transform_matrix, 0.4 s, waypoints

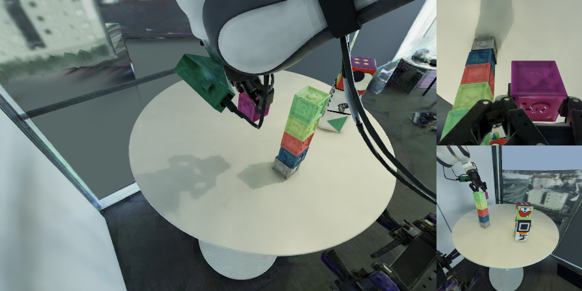R 603 148 230, 6 -42 -90, 100 4 5, 50. Camera 294 433 518, 59 -35 -72, -53 -85 -2
matrix: -0.013 0.998 0.061 0.603 0.906 0.037 -0.421 0.148 -0.423 0.050 -0.905 0.230; gripper: 0.050

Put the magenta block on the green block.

matrix: -0.064 0.998 0.028 0.570 0.910 0.070 -0.408 0.133 -0.409 0.000 -0.913 0.340; gripper: 0.011
